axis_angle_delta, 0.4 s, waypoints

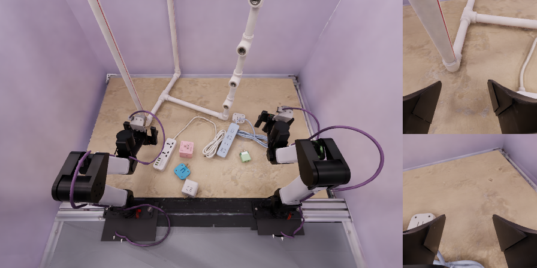R 400 -320 85, 96 -20 -20, -22 -97 -10, 88. L 351 265 61, 94 -18 -30, -19 -98 -2, 88. Camera -108 10 855, 48 0 -88, 0 -100 0

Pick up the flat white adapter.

right position: 5.4 3.3 -4.0; rotation: 0.37 0.92 0.09 24.9
left position: -6.1 -3.7 0.7; rotation: 0.26 0.95 -0.17 22.6; gripper: 8.4
